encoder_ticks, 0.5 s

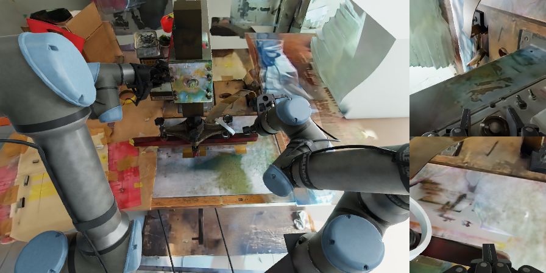R joints -47 -84 -147 -11 76 27, 437 -215 101, 52 12 -84, 21 -98 -1, 0. L joints -81 -114 -116 3 33 151, 647 92 218, 48 -77 -41, 7 50 -86, 42. Camera -116 -13 764, 63 -2 -78, -4 -100 -1
1516,1096,370,1927,2910,2356,0,1132,752,734,2078,2422,3768,42

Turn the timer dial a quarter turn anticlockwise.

1516,1096,370,1927,2910,2356,0,1121,741,737,2100,2428,3754,42
